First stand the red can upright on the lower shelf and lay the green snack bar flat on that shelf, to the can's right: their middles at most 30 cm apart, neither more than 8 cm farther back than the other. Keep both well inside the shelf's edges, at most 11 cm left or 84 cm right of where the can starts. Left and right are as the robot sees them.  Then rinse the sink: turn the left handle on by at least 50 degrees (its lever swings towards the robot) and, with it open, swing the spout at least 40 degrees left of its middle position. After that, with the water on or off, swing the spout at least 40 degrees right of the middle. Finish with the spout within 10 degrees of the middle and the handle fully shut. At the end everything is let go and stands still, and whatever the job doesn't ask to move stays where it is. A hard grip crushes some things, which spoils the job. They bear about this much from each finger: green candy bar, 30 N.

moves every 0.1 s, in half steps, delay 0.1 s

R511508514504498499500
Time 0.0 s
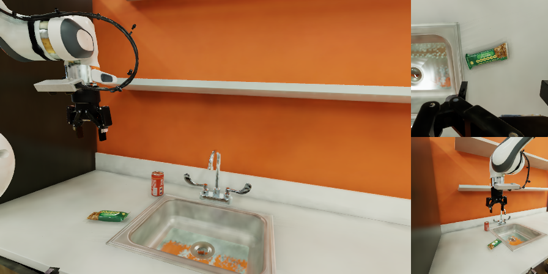C510 R414538404507600504405505531087e416438287

R521518530509496498500
R543536558518492496500
R565552579522488496500
R587570602528484493500
R600580617532480493500
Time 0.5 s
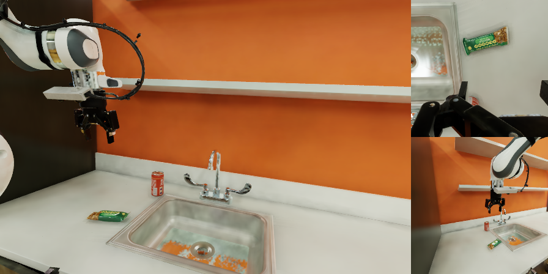C510 R418542413507599514404503528087e417438292

R604586627534478491500
R604590629535478493500
R601590632533478494500
R599588633535476496500
R593590635532478495500
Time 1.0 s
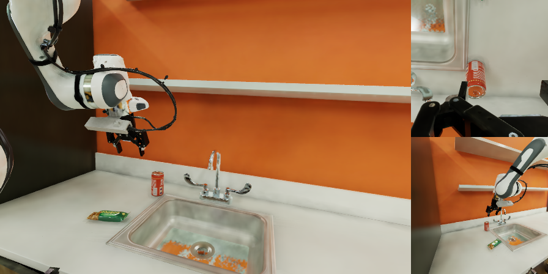C510 R436556436507592538402500518087e424440312

R587592640530480497500
R566596629523484497500
R544598618517488499500
R523584594511494501500
R510566574507496502500
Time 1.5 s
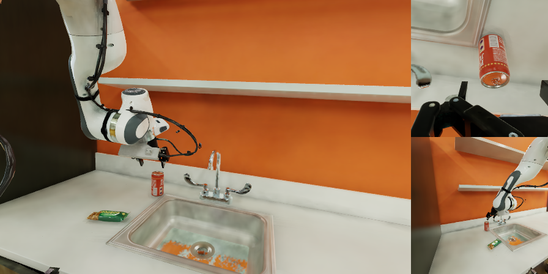C510 R450573455505585552400501508087e435449336

R504538550
R502514532
R500500520
R500494513
R501494507
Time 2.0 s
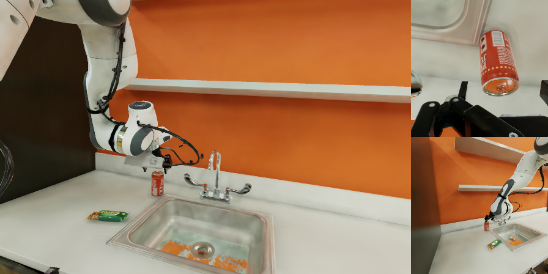C510 R451580462503584554400499507087e439456345

R499496506
hold
hold
hold
hold
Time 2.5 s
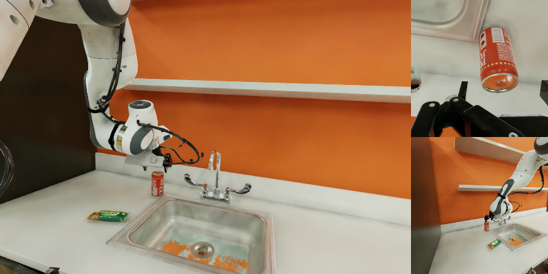C510 R451579463503584555400500506087e439456345

hold
R502518509
R502536519
R502556532
R502572544
R503570546
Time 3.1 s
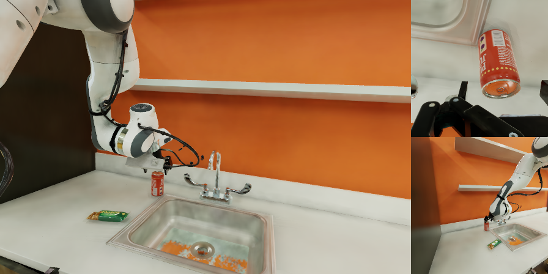C510 R450583465503584554400499506087e440459348

R505564545
R506542533
R506522523
R505506513
R503498508
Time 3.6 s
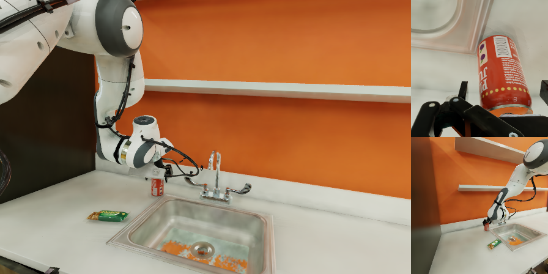C510 R450593470502584554400498506087e441467356

R504496505
R504498502
hold
hold
hold
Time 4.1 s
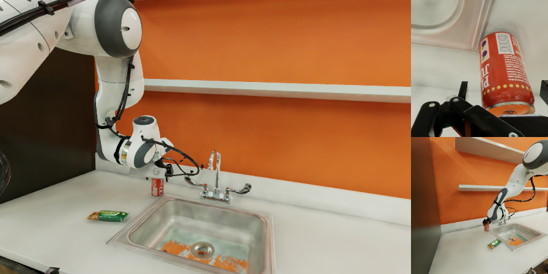C510 R451593471503584555400500506087e440467356

hold
hold
hold
R499500498498500501460
R499500498498500501460
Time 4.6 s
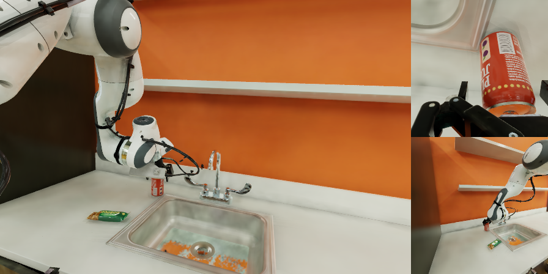C510 R451593471503584555400500506086e440467356

R499500498498500501460
R499500498498500501460
R499500498498500501460
R499500498498500501460
R499500498498500501460
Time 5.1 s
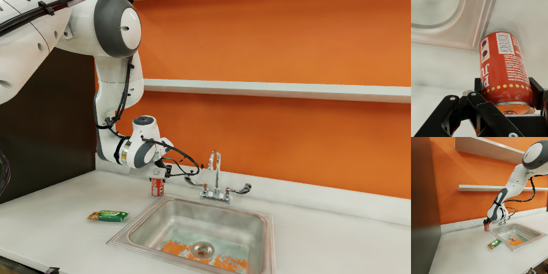C510 R451593471503584555400500506058e440467356

R499500498500500500460
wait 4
R498478497
R498458497
R496414488
R495370481
R487332454498502501490
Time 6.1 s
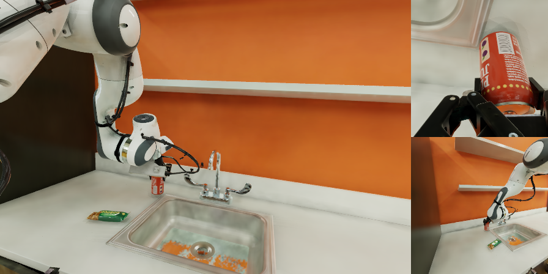C510 R451589472503584554400500506058e439464354

R480310426
R474308396496504501490
R471312375494506499490
R469320367496508498490
R468322368497508500490
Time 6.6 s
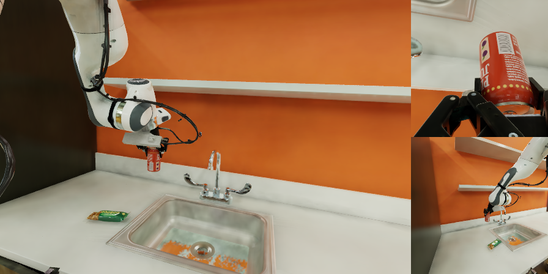C510 R447559463504585553400499508058e433448333

R469320377498508501490
R472316387500506503490
R476310404
R476306417501504502490
R481304436
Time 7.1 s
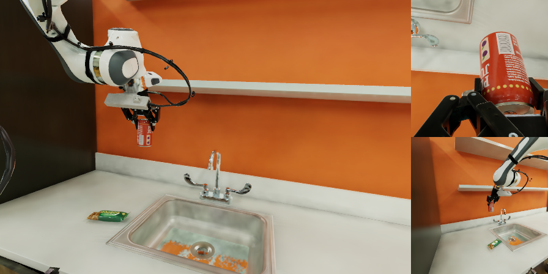C510 R443527445506586550401500512058e421438304

R484302454
R489298473
R491298489
R494298499
R495298507
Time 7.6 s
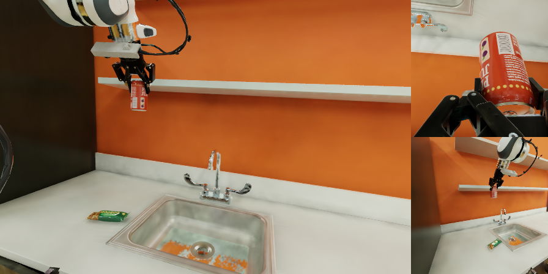C510 R441493436507587550401500514058e414439286

R498300517
R501302527
R507338568
R515374610
R520434649
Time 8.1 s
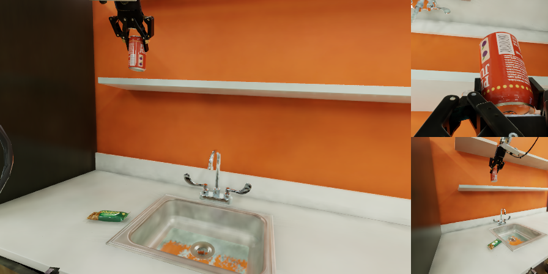C510 R440459435507586551401499515058e416439289

R522478674
R519508680
R517516677
R514512667
R511504659504496502490
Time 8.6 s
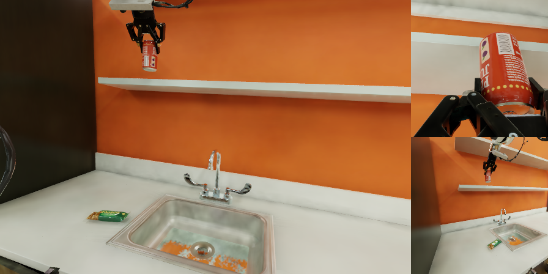C510 R445458459508587549401500515058e424440313

R505498633504496502490
R501494611505494503490
R495488578505494503490
R491482550504494502490
R489480531506496501490
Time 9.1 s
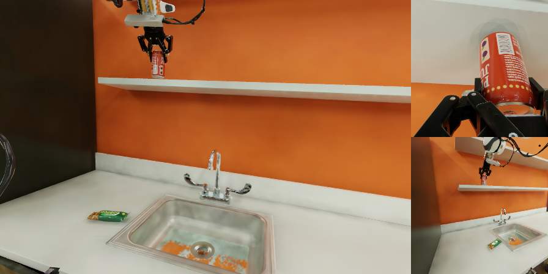C510 R448462477507587549401500515058e430446331

R486478521506496501490
R486482518504496502490
R486486518503494500490
R490492516
R494496515
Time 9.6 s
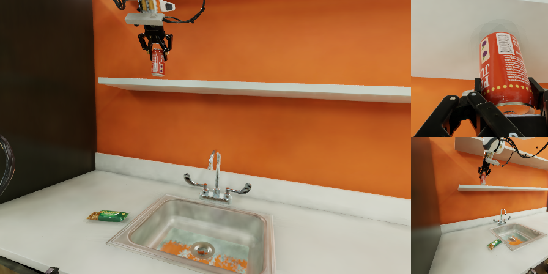C510 R447459479506586550401499515058e431448334

R497500510
R501500504
hold
R502500496
R501498494
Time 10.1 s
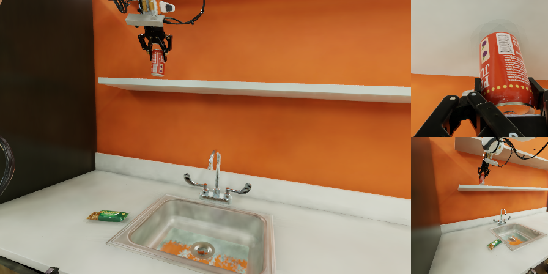C510 R446459481506586551401498513058e431449336

R501500494
R501500494
R501500494
R501500494
R501500494
R501500494
R502510496
R502518496
R502528496
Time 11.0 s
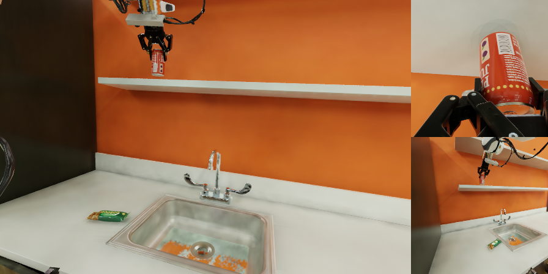C510 R446459481506586551401499512058e431449336

R503532498
R504532499
R506530501
R506522498
R506512498
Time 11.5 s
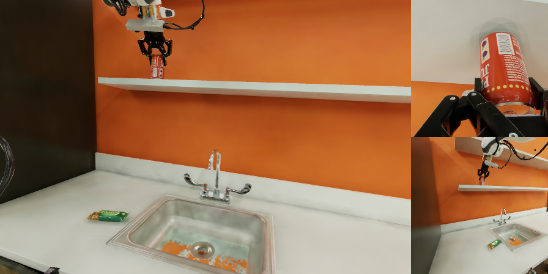C510 R446465481506587549401499512058e431448335

R505506496506502501530
R503500498506502501530
R503500498504502502529
R503504498504502502522
R503510498501502502512
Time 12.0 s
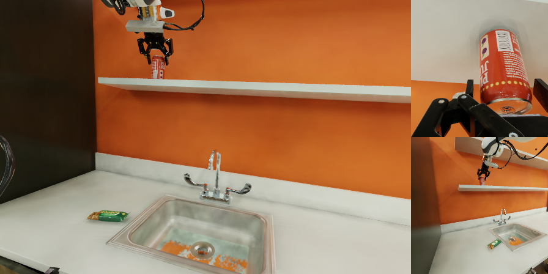C510 R446464481506586551401500513080e431448334

R502512499
R497510500
R496504501
hold
hold
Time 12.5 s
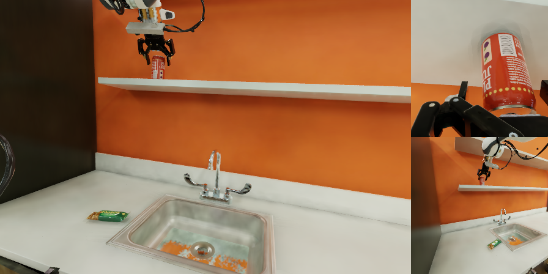C510 R447466481507586551401500513087e431447333

hold
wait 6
R498494481
R495488461
R490480419
R486474381
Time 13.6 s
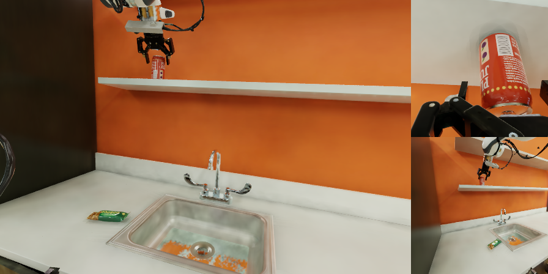C510 R446465479506586551401498514087e430446330

R482474341
R480478312
R476508298499488496478
R474536292496480495478
R474596325495462494481
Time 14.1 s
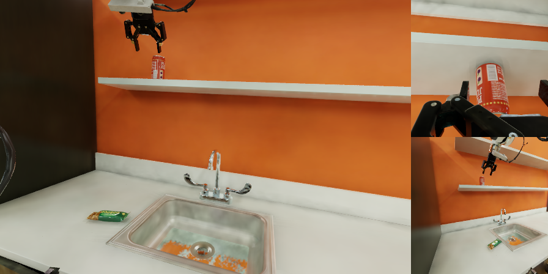C510 R442458454503586551401496513080e423439308

R474642363492446493491
R473680407492434493500
R470698439492428493500
R468700459494424492500
R467692467494422492500
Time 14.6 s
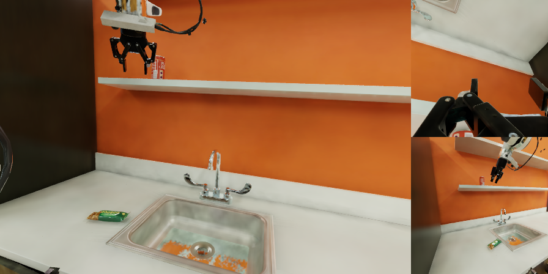C510 R438484432488589543402497480065e418438287

R465684469495420491500
R466678473497420492500
R468678479498420491500
R468678482497420490500
R469680483499420488500
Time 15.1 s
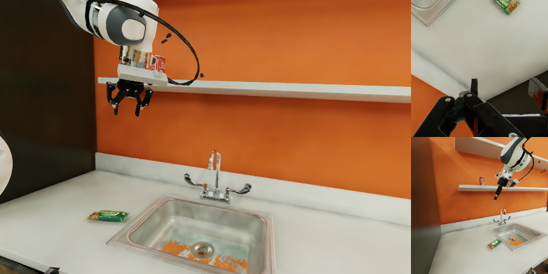C510 R432520423474592529422497438065e422438290

R469680486499420488500
R470680488501420489500
R471680489501420489500
R473680491501424489500
R474680493501426489500
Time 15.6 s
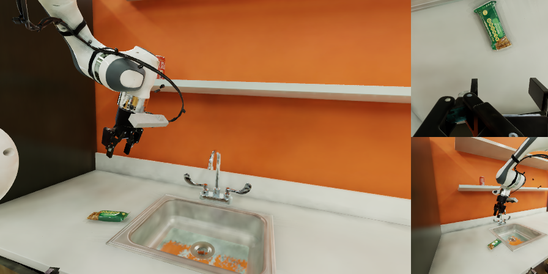C510 R427554417469594512458498409065e425438305

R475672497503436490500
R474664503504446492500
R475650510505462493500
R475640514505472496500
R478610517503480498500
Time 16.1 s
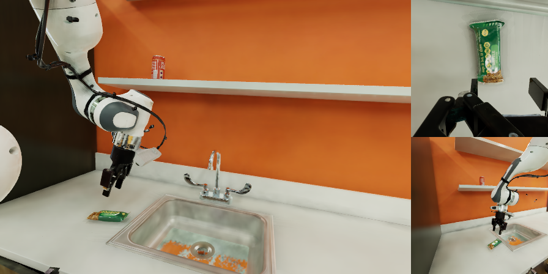C510 R424585413472596502487498401065e426443325

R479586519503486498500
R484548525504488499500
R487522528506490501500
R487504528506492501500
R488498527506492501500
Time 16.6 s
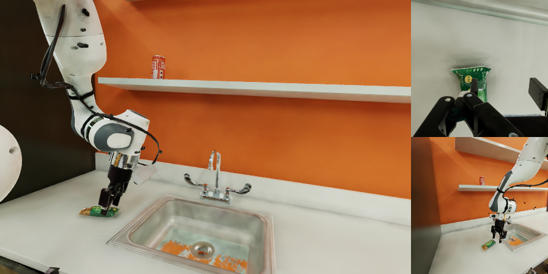C510 R423598412473596500491497400065e426448336

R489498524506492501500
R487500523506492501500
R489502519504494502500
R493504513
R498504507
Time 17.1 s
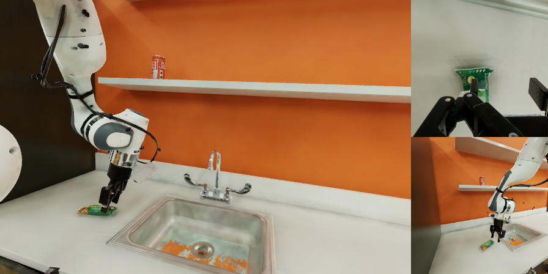C510 R421598415472596501494500400065e425449337

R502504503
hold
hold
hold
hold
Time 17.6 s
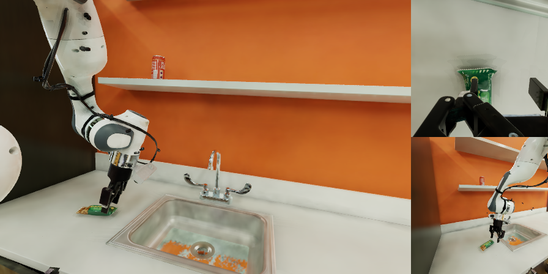C510 R421599415472596501494500400065e425449338

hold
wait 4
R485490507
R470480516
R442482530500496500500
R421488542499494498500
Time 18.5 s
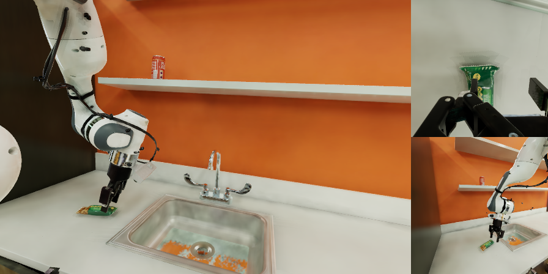C510 R419598417472596502495501400065e425449338

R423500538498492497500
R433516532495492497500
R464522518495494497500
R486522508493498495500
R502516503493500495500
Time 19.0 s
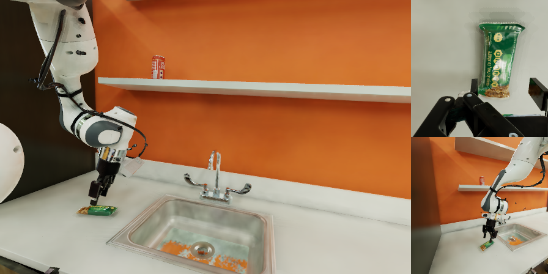C510 R407597423470595502500502400065e422451340

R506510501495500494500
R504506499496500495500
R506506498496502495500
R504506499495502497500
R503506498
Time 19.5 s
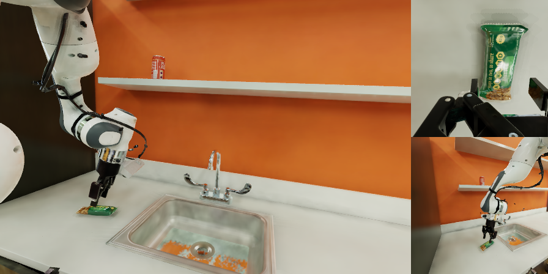C510 R407598423471596501500501400065e422452341

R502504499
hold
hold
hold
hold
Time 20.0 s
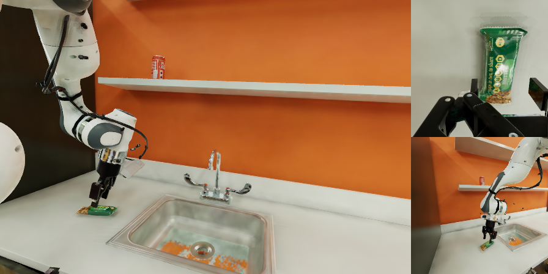C510 R407599423472596500500500400065e422452342

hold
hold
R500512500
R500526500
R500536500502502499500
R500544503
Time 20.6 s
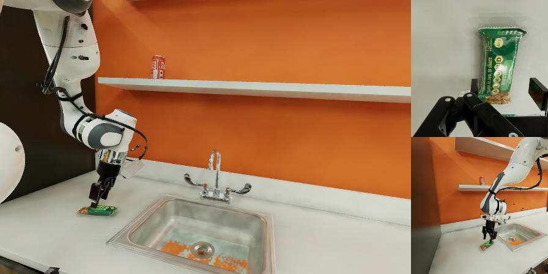C510 R407600423472596499500499400065e422453343

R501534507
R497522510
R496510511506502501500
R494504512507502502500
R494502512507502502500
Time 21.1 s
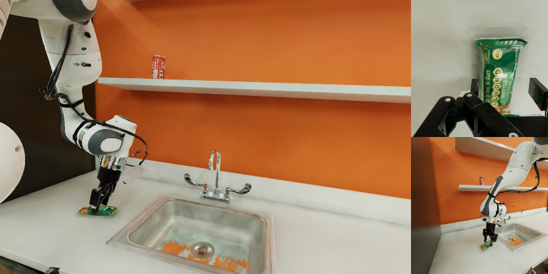C510 R408604422473596498499497400065e422455346

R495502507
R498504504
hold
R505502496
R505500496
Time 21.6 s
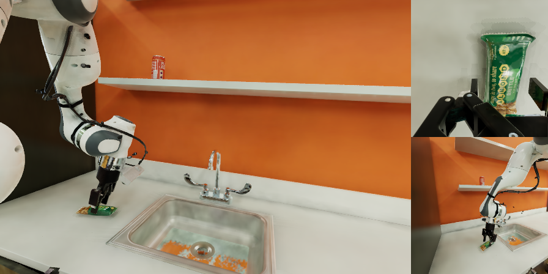C510 R407605424473596500498500400065e422455346

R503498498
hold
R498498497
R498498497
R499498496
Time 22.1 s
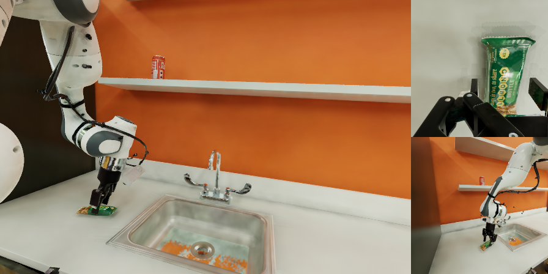C510 R408605424472596501498500400065e422455346

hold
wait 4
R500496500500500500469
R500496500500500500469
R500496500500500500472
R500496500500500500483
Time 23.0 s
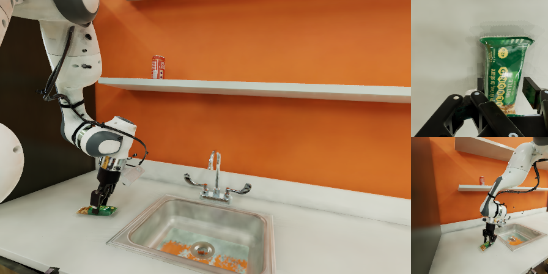C510 R407605423472596500498500400047e422455346

R500496500500500500493
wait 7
R502484499
R500466500
R503430498
R506400495
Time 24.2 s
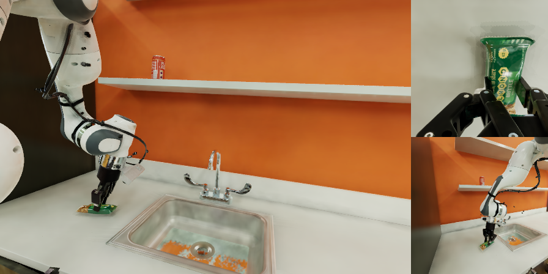C510 R407602424472596501499501400035e423454344

R524372491
R539354488
R549362485
R553374484
R548408483496502495500
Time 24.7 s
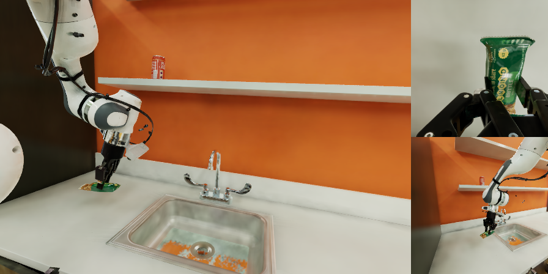C510 R411580425470596502499502400035e423446331

R537438486496502495500
R524470489493500495500
R515492490493500495500
R511502494493500495500
R510506497496502495500
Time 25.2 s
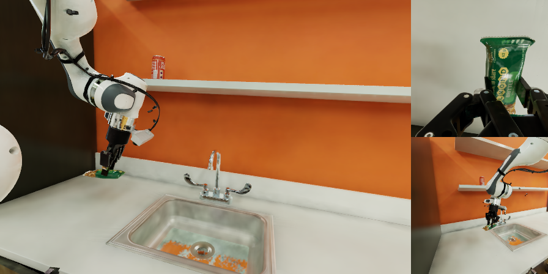C510 R416569423470595502499502400035e424442322

R509506498496502495500
R510504500496502495500
R508504501
R507502502
R505502503
